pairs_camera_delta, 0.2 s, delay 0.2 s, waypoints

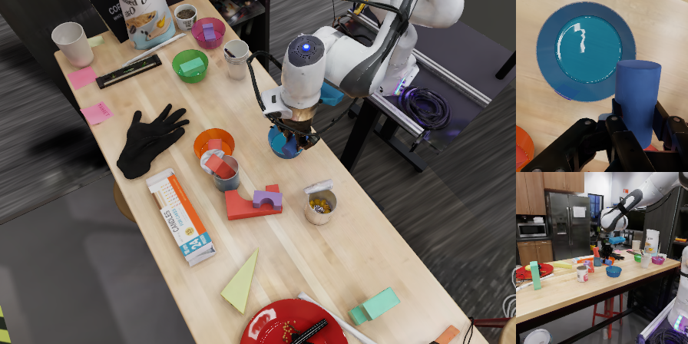R 98 -76 1004, 2 46 89, 74 59 -32, 31. Camera 976, 0 -45 -89

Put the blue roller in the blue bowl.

position x=-12 y=-29 z=+31 rotation rx=+0.7 ry=+0.8 rz=+3.3 grip=-31
